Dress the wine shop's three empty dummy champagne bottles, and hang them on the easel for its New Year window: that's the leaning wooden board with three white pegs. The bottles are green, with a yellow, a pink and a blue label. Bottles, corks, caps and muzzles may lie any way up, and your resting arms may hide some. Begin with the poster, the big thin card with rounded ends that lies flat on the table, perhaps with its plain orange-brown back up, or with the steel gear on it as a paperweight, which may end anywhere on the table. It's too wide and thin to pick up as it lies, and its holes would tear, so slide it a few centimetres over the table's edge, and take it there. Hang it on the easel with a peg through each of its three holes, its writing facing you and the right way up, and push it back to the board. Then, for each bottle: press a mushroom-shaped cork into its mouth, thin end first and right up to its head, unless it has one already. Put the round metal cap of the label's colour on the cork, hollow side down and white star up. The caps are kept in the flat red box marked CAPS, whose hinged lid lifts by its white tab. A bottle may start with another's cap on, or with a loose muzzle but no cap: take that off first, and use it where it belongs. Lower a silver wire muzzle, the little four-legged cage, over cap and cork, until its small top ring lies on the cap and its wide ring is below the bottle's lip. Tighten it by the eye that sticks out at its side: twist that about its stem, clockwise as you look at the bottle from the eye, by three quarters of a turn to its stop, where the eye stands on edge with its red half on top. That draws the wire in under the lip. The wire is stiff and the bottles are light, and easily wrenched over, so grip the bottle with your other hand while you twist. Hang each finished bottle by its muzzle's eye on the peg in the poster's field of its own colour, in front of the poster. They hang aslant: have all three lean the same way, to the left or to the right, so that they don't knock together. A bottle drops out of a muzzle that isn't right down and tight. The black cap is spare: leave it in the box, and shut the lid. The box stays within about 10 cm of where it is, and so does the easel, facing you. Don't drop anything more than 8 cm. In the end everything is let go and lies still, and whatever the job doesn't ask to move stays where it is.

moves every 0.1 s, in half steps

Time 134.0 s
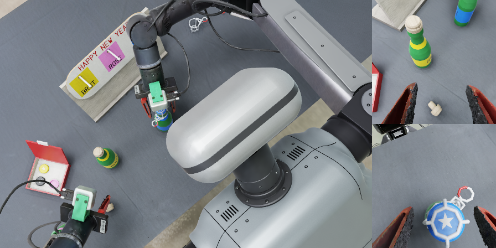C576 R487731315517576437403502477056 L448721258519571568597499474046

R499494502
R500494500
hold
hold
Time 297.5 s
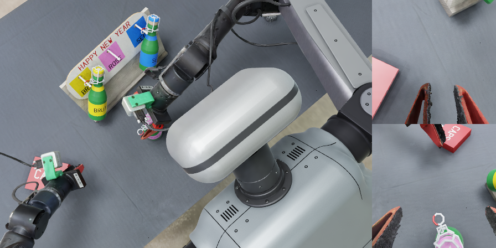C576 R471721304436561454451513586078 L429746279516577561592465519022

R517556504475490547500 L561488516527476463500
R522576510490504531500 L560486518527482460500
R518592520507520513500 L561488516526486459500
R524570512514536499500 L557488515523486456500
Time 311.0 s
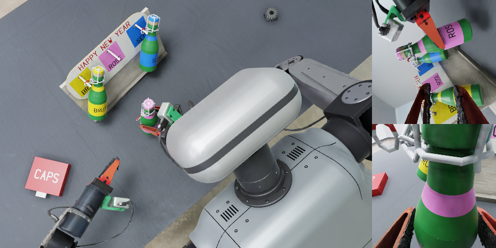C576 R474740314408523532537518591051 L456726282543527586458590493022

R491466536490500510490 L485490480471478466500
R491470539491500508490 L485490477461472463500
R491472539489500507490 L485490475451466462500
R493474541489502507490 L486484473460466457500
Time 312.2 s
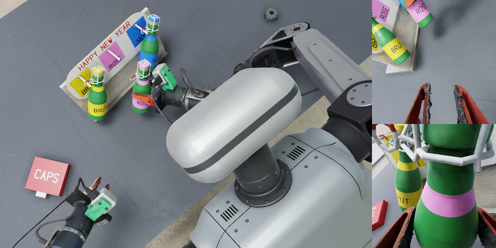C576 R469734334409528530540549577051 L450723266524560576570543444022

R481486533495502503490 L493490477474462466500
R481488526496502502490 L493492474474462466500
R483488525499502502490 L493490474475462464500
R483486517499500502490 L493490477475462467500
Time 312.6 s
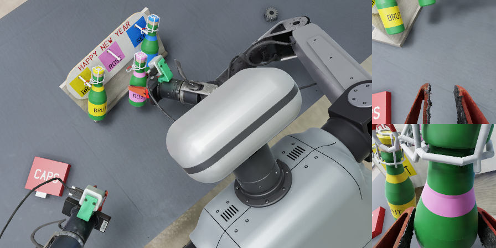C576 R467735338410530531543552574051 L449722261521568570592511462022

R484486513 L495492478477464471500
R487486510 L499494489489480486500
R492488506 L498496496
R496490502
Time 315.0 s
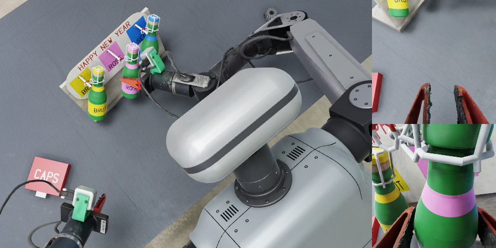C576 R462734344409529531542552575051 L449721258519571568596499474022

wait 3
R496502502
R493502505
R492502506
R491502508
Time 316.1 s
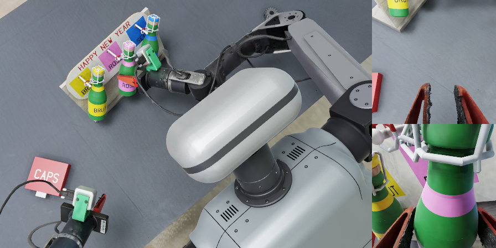C576 R459735347410529531542552574051 L449721258519571568596499474022

R487506510
R489506507
R494506501
R500506497
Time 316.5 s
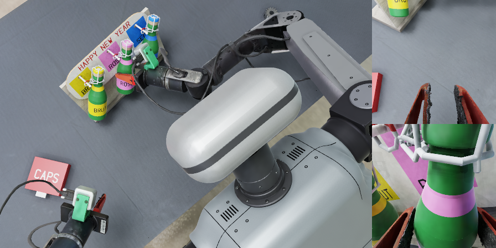C576 R457737348410530531542552574051 L449721258519571568596499474022

R501504496
R501504496
R500504497
hold
hold
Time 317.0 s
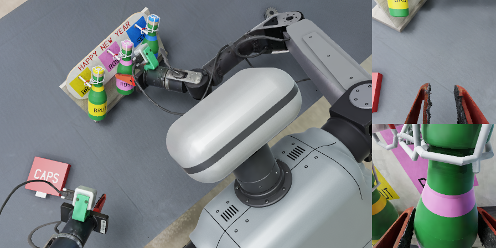C576 R457737348409529531542552574051 L449721258519571568596499474022

hold
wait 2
R500500500497500500518
R500500500497500500518
R502500501500500500514
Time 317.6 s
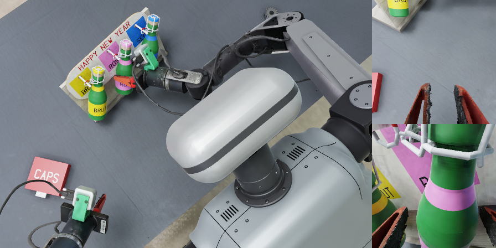C576 R457737348409529530542553574067 L449721258519571568596499474022

hold
hold
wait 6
R508498496
R518494494
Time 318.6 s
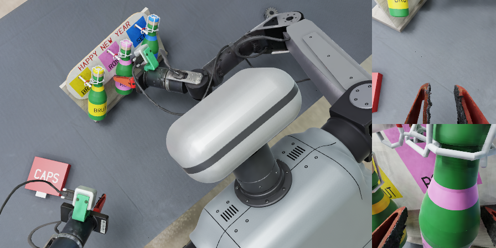C576 R457736346409529530541553574068 L449721258519571568596499474022

R534490489
R549488491
R559486488501498496500
R564486485502496494500
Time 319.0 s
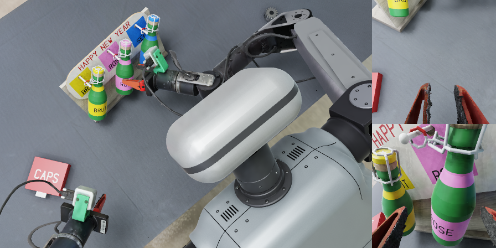C576 R465731343408528528539552576068 L449721258519571568596499474022

R579482482507484488500
R594480476511472480500
R607476489513468477500
R612474501516468477500
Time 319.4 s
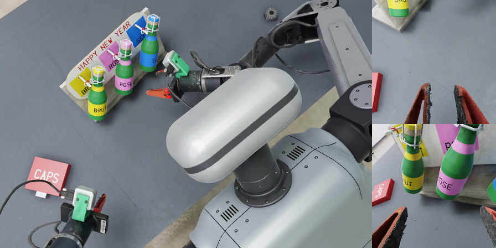C576 R483728335409539510527542587068 L449721258519571568596499474022

R615474514519470477500
R617476521520472478500
R618478526519476480500
R618482529518478481500
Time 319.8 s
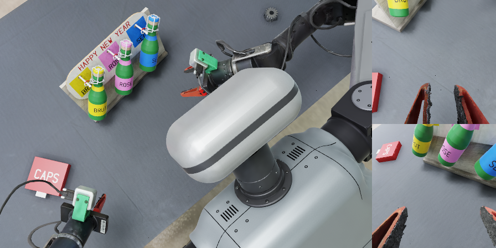C576 R505725334415552494510527596068 L449721258519571568596499474022

R617484531520482482500
R617484533518486484500
R617486533517488485500
R617486536517492485500
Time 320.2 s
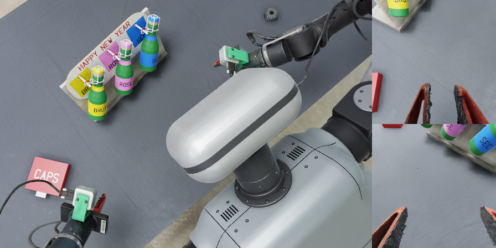C576 R526723337422562488496514599068 L449721258519571568596499474022

R619488535517494485500
R618486532517496488500
R604488531513502490500
R589492526512504492500
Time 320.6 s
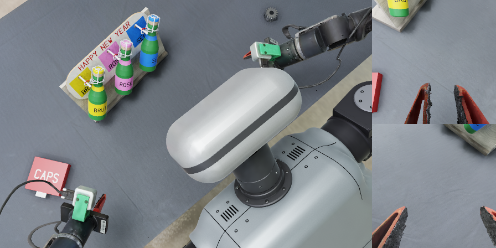C576 R546721341427568491490503600068 L449721258519571568596499474022

R551496516507504495500
R522498508500506497500
R507500501
hold
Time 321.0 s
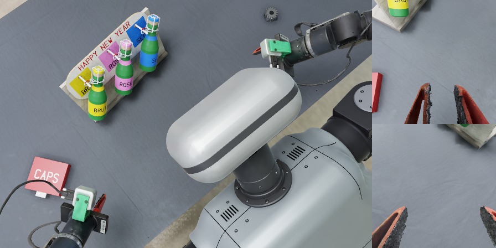C576 R551720343428570494493501600068 L449721258519571568596499474022

hold
hold
hold
hold
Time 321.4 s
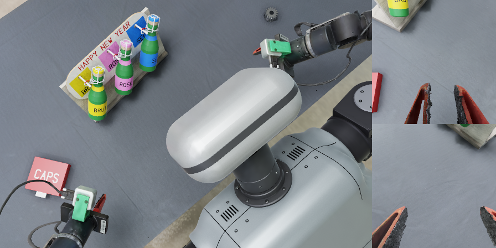C576 R551720343428569494493501600068 L449721258519571568596499474022

hold
hold
hold
hold
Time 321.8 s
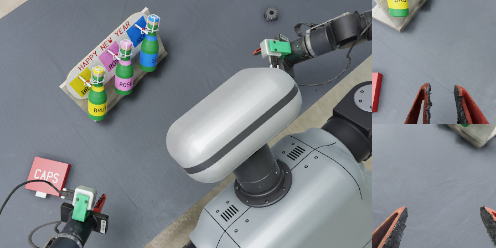C576 R551720343428569494493501600068 L449721258519571568596499474022

hold
hold
hold
hold
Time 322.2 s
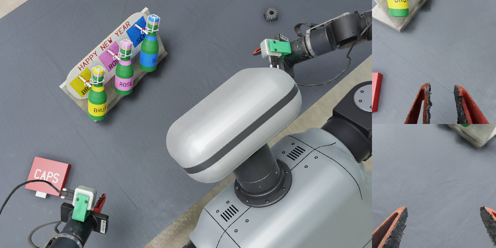C576 R551720343428569494493501600068 L449721258519571568596499474022

done
